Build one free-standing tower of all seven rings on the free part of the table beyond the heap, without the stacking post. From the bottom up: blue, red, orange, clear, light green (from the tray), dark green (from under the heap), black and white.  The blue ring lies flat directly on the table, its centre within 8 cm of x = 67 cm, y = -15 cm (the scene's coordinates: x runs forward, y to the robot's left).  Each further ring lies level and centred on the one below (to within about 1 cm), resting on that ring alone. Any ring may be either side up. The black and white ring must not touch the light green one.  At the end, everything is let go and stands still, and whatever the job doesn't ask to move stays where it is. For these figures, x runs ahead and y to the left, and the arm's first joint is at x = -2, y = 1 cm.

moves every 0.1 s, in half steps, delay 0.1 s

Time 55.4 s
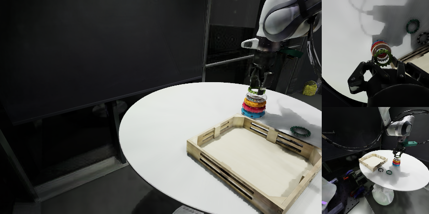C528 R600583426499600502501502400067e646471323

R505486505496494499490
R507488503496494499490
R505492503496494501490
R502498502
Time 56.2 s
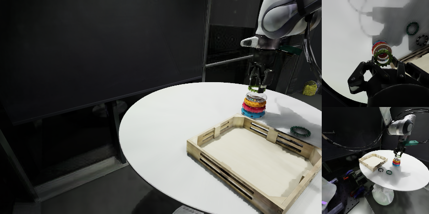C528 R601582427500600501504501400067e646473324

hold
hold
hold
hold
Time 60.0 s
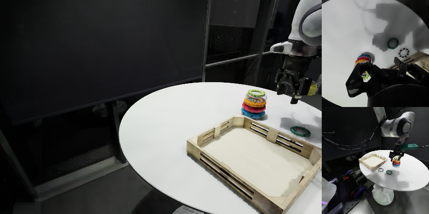C528 R622586403502600500502500400080e654457309

R542610416499496504500
R521600453
R507588482
R496558503
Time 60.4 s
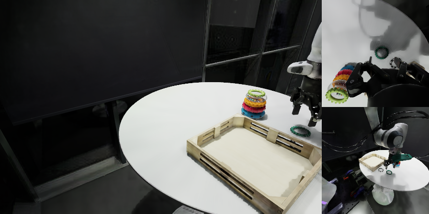C528 R629600389501600499502499400080e656456308

R493534514
R491516518
R489508518
R491506518
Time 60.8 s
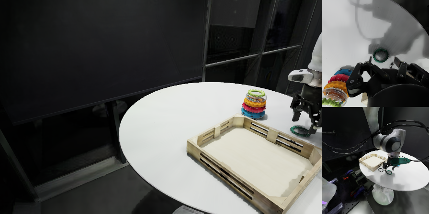C528 R630605388500600499502499400080e657458310

R491506518
R493508514
R496508509
R499506504
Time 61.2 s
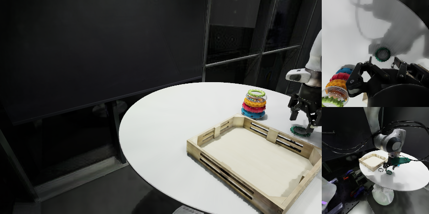C528 R629606389500600499503499400080e656458311

hold
hold
R504496497
R502496498
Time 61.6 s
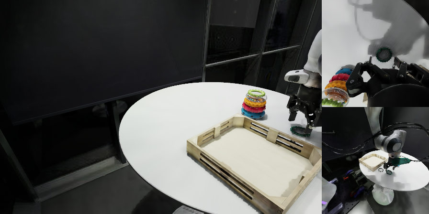C528 R629607390500600499503499400080e656459312

R501496496
R501496496
R501496496
R501496496
R501496496
R501496496
R501496496
R501496496
R501496496
R501496496
R501498496
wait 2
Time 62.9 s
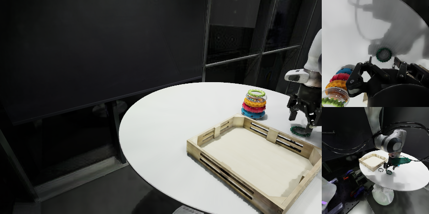C528 R629606390500600499504499400080e656459312

hold
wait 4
R502514498
R503526493500500502500
R503534493
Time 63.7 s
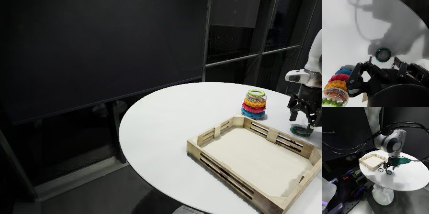C528 R629607389500600499504499400080e656459312

R504538497
R503532505
R500526510
R498520513
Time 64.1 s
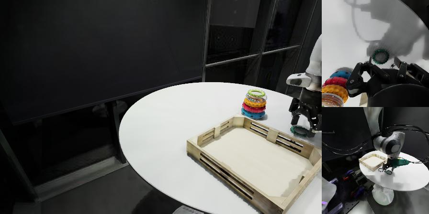C528 R630609387500600497503497400080e656459313

R498516513
R499516515
R498516513
R498514511504500501460
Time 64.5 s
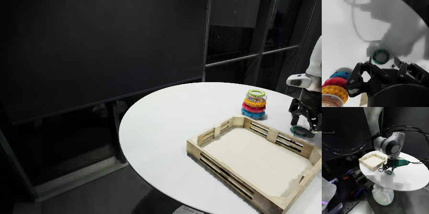C528 R630610387500600498503498400080e656460313

R500512508502500502460
R499506506502502500460
R499502506500502500460
R499500504500502500460
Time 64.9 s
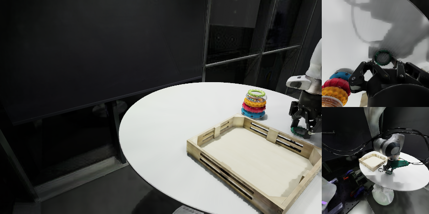C528 R630611388499600499504499400063e657461314

R499500504500502500460
R499500504500502500460
hold
hold
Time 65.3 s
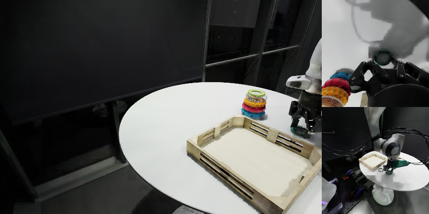C528 R630611388499600500504500400063e657461314

hold
hold
R500474498
R500450498
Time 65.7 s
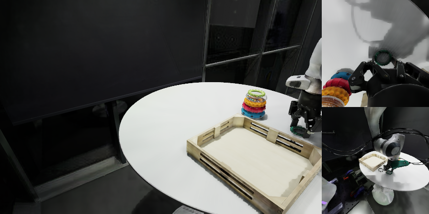C528 R630611389499600500503500400063e657461314

R491404508500496500490
R482362514498492500490
R461342539498488500490
R444338558498484500490
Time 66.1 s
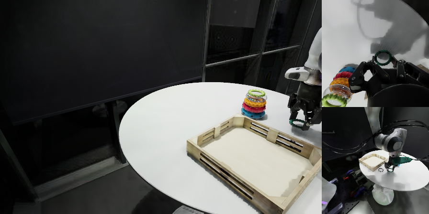C528 R628602393500600501504501400063e656458311

R427364582498482500490
R414392597496480503490
R404414609495480503490
R398430619493480504490
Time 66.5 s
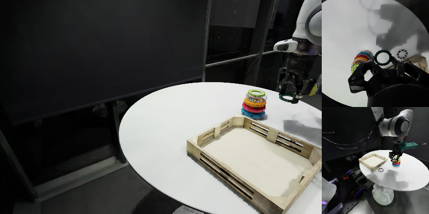C528 R618581405501600503511503401063e654456308

R400458620493482504490
R404480620493484504490
R434518587495486503490
R461544557495490503490
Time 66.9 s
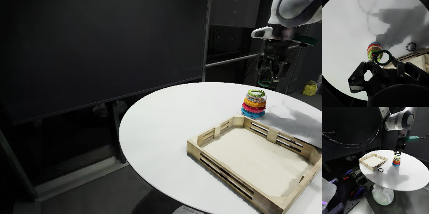C528 R604573421500600503517503401063e650463316

R486540529494492501490
R499522515496494501490
R500500508498494500490
R501486504498494500490
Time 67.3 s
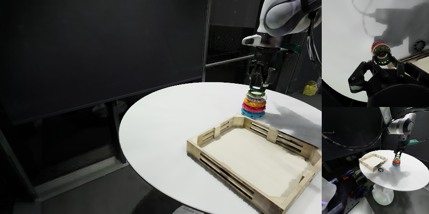C528 R601580426499600501518501402063e647471323

R500484502498494500490
R502486500498494500490
R502490498498494500490
R501494496
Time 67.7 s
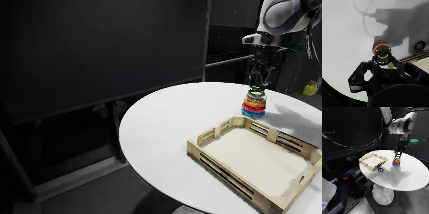C528 R601579427499600501519502402063e647472323

R499496494
R499498494
R497498495
R497498496
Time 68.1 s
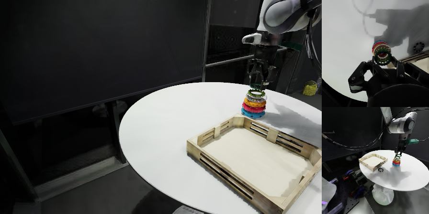C528 R601579427500600501521501402063e647472323

R497498496
R499498496
hold
hold
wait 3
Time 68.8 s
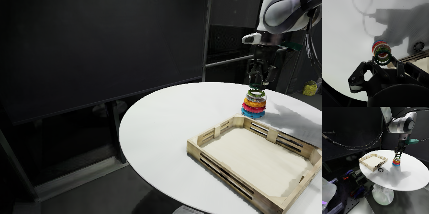C528 R601579427499600501521501402063e647471323

hold
hold
hold
hold
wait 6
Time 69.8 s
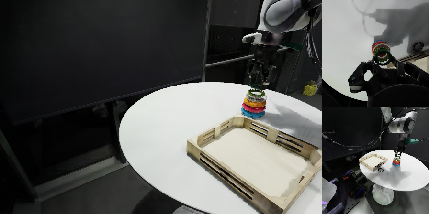C528 R601578426499600500521500402063e648471323

hold
R498514500
R498526498498500498490
R498532498
R496532503
R497526507
R496520511
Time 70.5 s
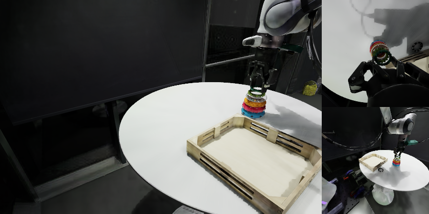C528 R601581424500600498521499402063e648471323

R497516513
R497512515
R497512515
R497512515
R497512515504500499514
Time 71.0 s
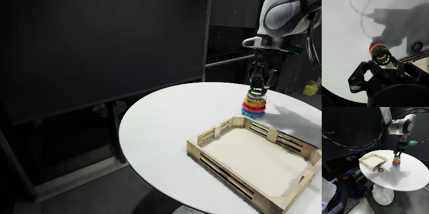C528 R601582424500600498521498402063e648472324

R497510515504500499512
R498506513502500500512
R500500510502500498506
R502498508
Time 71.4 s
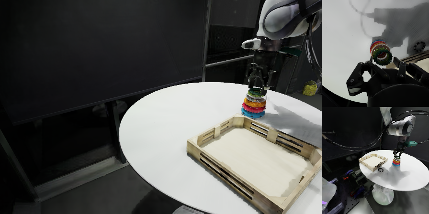C528 R601583425499600499521499402075e647473324

R501498506
hold
hold
hold
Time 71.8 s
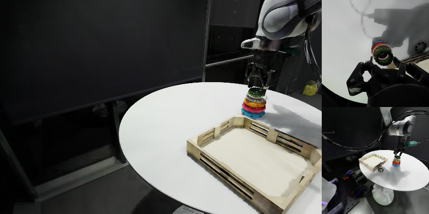C528 R601583427499600500521500402075e647473325

R501500496
R503498495
R503474495
R503450495
R507422474
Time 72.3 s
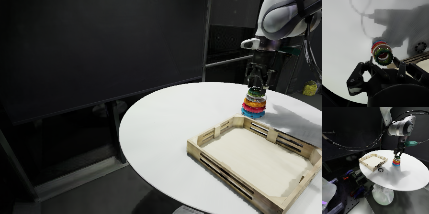C528 R601583427500600500521500402075e647473324

R512402451500496500500
R522434400498494502500
R533478352496490503500
R545522317496488503500
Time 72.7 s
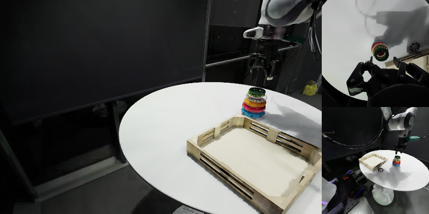C528 R602573424502600501522500402075e648467319

R552550304499484504500
R555558299499484504500
R557558297501484506500
R554564305501486506500
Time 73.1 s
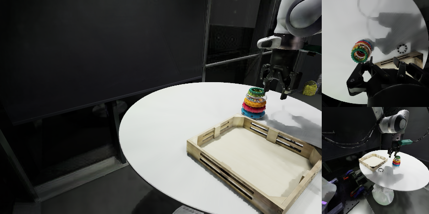C528 R608580401502600498528498404075e651457308

R552572316503486505500
R543592350503486504500
R535610381503488504500
R525602423503490504500
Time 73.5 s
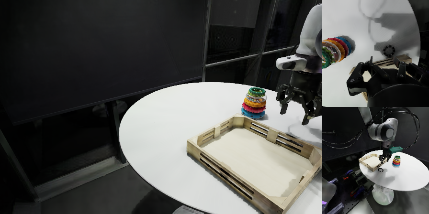C528 R613593379501600498534498406075e653451301

R518590456503494504500
R508558478
R500532490
R494512493
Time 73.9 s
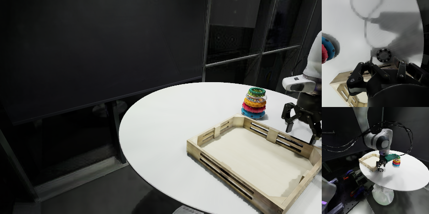C528 R617606372501600498537497407075e653454305

R495500495
R495496495
R497496495
R499498494
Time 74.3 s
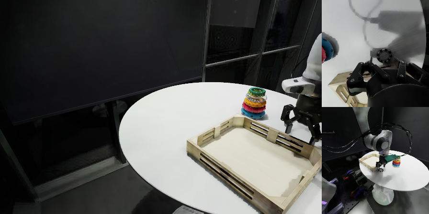C528 R616607372500600498538498407075e653455306

R500498492
R502498491
R502498491
R503496495
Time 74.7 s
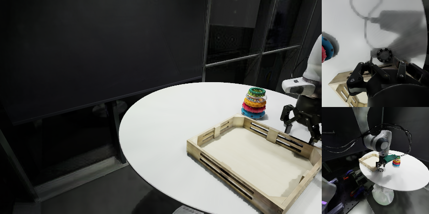C528 R615607372499600499537499407075e653455306

R504494497
R504494499
R502496500
hold
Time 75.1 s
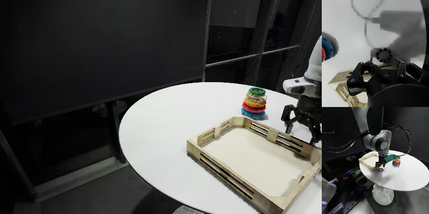C528 R616606371500600499537499407075e653454305

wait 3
R502516498
R503528493
R502536491
R500540492
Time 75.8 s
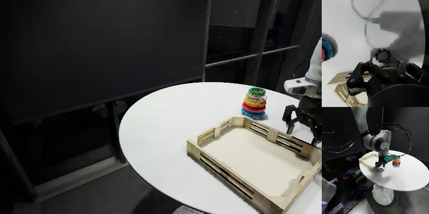C528 R617607371500600499537499407075e653454305

R495532497
R494524501
R493516504
R493512506
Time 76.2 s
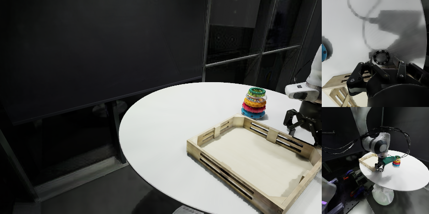C528 R617610369500600499537499407075e653455307

R493512506
R493510506
R495508505500500500460
R495506507500500500460
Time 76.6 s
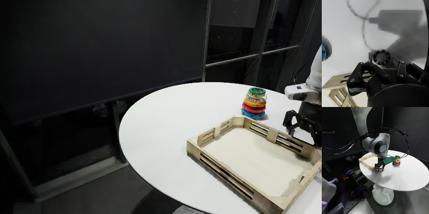C528 R617611369500600499537499407073e652456308

R497502507500500500460
R499500506500500500460
R500500502500500500460
R502500500500500500460
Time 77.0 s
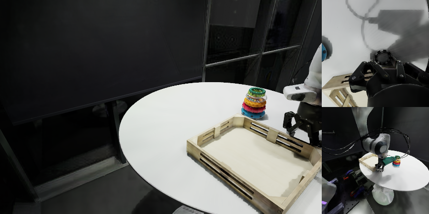C528 R616612370500600499537500407061e652456308

R502500498500500500460
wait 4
R504476501
R507452507
R506412529
R504376548
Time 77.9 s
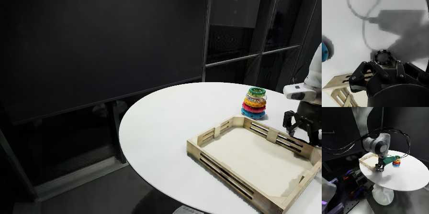C528 R617610371500600500537500407061e652456307

R492360579
R478358600
R464374615
R454390624496496503490
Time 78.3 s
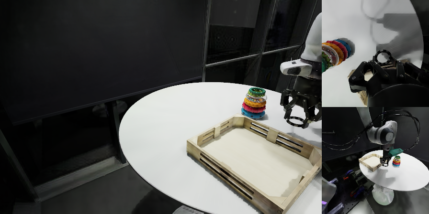C528 R616593384501600502535502407061e654452302

R449404629495496505490
R442414634493496506490
R436420637491496506490
R433422642491494506490
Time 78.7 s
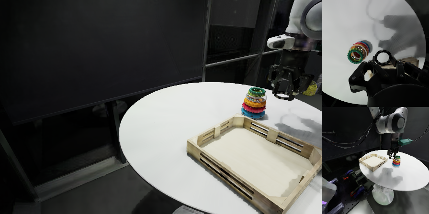C528 R611577403502600504535503406061e653454305

R435458634491494506490
R442492626493494506490
R459532588493494506490
R475558556493494504490
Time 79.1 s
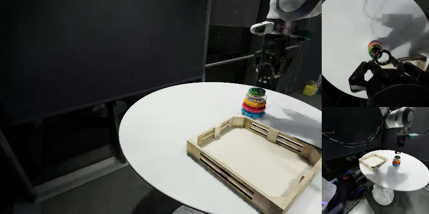C528 R603569421500600503535503406061e650463316

R488546529494494501490
R493522514496494501490
R494498509
R493484507
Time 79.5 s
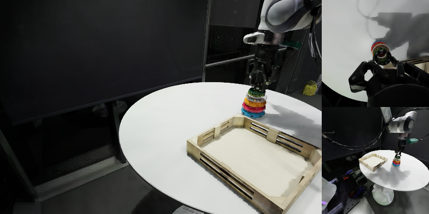C528 R602578426500600501535501406061e648470323

R495482505
R496484503
R498488498
R499494496
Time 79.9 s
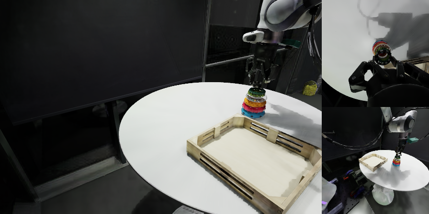C528 R601576427500600502537502407061e648471323

R499496494
R499500494
R497500496
R497500496
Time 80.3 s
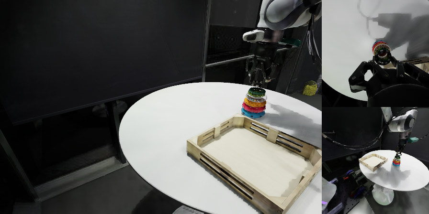C528 R601576427500600501538501407061e648471323

hold
hold
hold
hold
